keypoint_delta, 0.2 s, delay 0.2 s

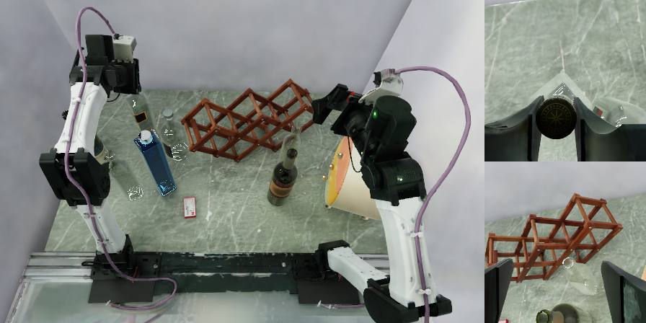R 239 518 474, -11 19 98, 94 33 5, 87. L -317 681 689, 10 64 76, 99 0 -13, 28. Camera 947, 3 85 52, 100 -4 0

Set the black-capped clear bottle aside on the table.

R500500500 L497495503469494510525494502
